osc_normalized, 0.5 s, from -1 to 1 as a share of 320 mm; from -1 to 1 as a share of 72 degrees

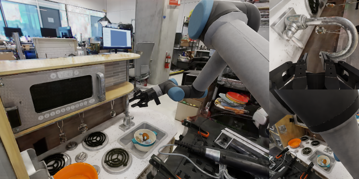R 736 -167 184, 57 68 -46, 30 34 89, 30. Camera 234 393 572, 61 -70 -37, -74 -67 5

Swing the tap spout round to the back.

[0.049, 0.056, 0.001, -0.003, 0.000, 0.079, 0.29]
